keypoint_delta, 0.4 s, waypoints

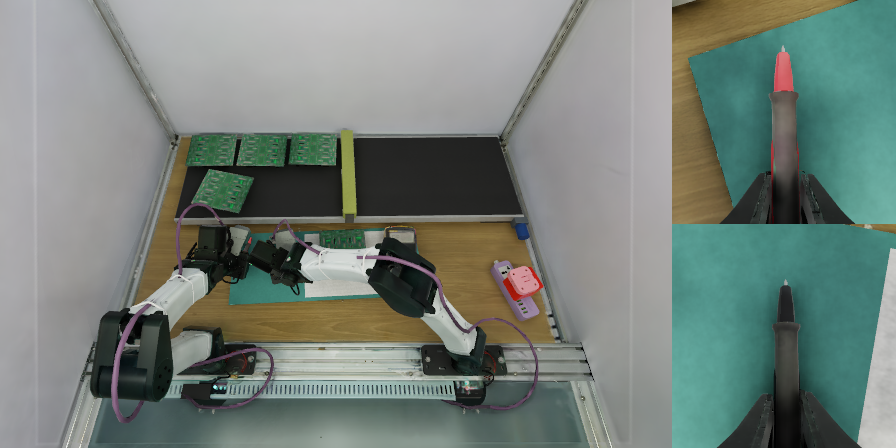R -131 920 414, -15 85 50, 96 1 27, 12. L -261 912 428, 15 83 54, 96 0 -27, 12. Camera 950, 0 86 51, 100 0 0

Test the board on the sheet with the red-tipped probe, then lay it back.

R499494496514495512490494506 L500498500491498504514498498
